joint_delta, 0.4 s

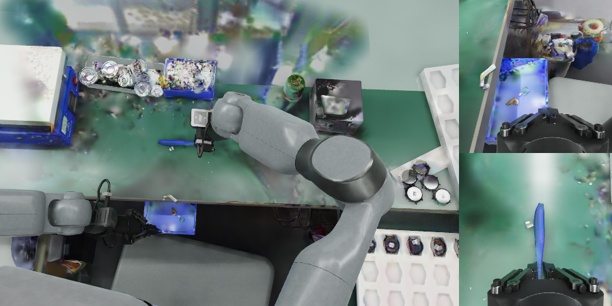R joints 20 74 -97 69 50 -15 -32, 504 45 11, 1 36 -93, 97 21 10, 11. L joints 20 -33 74 -99 -30 8 8, 248 87 -51, 12 -63 -77, -98 -19 0, 2. Camera 132 -136 1184, 30 7 -95, 23 -97 0

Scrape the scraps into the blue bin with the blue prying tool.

R499453512605479445544489 L500500500500500500500498
